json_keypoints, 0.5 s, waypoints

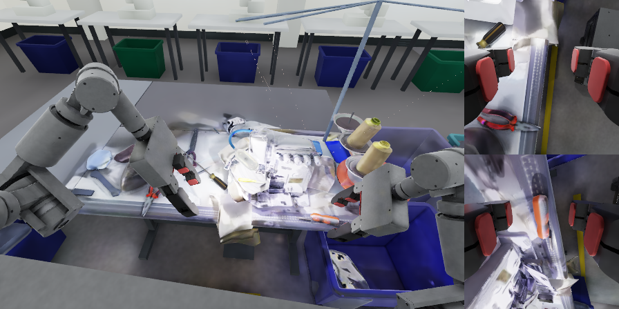R 585 -314 47, 25 17 -95, -95 20 -22, 106. L 549 195 137, 5 -32 -95, -99 -14 -1, 106. Base. Head 8 45. Camera 134 7 774, 70 9 -71, 14 -99 1
{"right": {"points": [554.7, -335.4, 160.8, 645.2, -327.3, 60.3, 524.9, -301.6, 33.0]}, "left": {"points": [542.5, 233.4, 251.1, 486.4, 186.9, 136.9, 611.2, 204.1, 138.1]}, "base": [0.0, 0.0, 0.000], "head": [0.141, 0.784]}

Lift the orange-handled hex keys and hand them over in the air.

{"right": {"points": [554.1, -336.1, 151.0, 644.2, -328.1, 50.3, 524.6, -302.3, 23.3]}, "left": {"points": [542.4, 233.4, 251.1, 486.3, 186.9, 136.8, 611.1, 204.1, 138.0]}, "base": [0.0, 0.0, -0.001], "head": [0.139, 0.784]}
